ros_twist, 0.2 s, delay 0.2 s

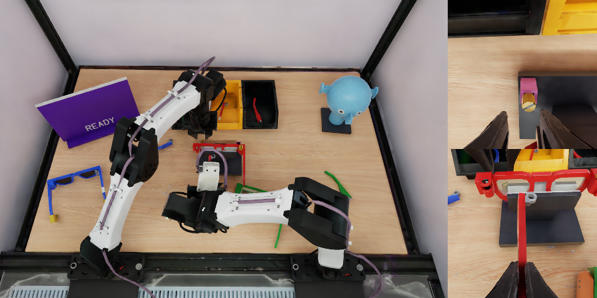R 225 28 110, 84 -3 -55, -4 -100 0, 6. L 393 55 82, -1 0 -100, -2 -100 0, 25. Camera -164 -6 964, 50 -1 -87, 0 -100 1

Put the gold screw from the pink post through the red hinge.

right_twist: {linear: {x: 0.001, y: 0.005, z: 0.010}, angular: {x: 0.04, y: -0.02, z: 0.00}}
right_gripper: {position: 0.000}
left_twist: {linear: {x: -0.010, y: -0.009, z: -0.035}, angular: {x: 0.00, y: 0.00, z: 0.00}}
left_gripper: {position: 0.026}
